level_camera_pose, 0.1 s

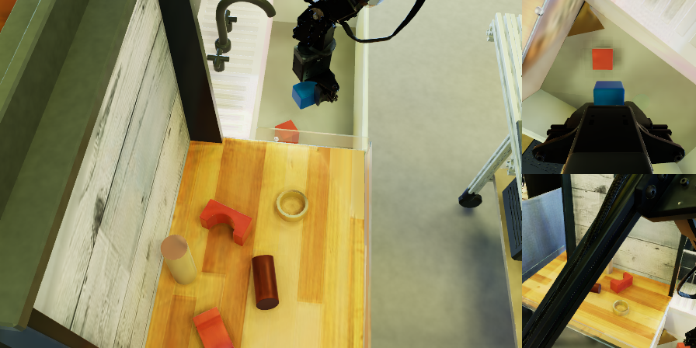R 81 589 481, 0 100 1, -45 -1 89, 29. Camera 683, 0 87 49, 100 0 0
R520647370500600501455499589029

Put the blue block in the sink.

R522655373499600500455500589018
